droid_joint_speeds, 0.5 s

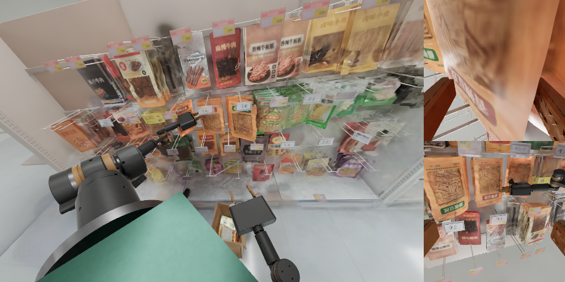R joints 111 -126 43 59 76 -9 -92, 378 271 799, 45 89 5, -89 45 -1, 72. L joints -93 -42 75 -65 22 -53 112, 586 762 912, 93 -35 9, 35 94 0, 47. Base. Head 49 43. Camera 126 40 1356, 45 64 -62, 73 -66 -16

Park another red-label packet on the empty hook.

[0.00, 0.00, 0.00, 0.00, 0.00, 0.00, 0.00, 0.00, -0.06, 0.04, 0.09, 0.15, -0.02, -0.22, 0.02, 0.58, 0.000, 0.000, 0.000, 0.00, 0.00]
